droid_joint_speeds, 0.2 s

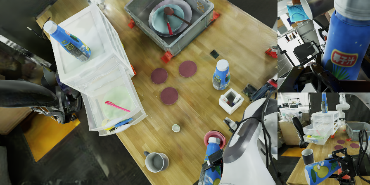R joints -31 55 -8 -76 23 65 129, 420 -193 143, -50 77 -39, -20 -54 -81, 67. Camera 467 -203 979, 26 35 -90, 11 -94 -33

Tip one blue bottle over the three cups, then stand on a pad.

[-0.01, -0.05, 0.02, -0.06, -0.03, 0.08, -0.20, 0.68]
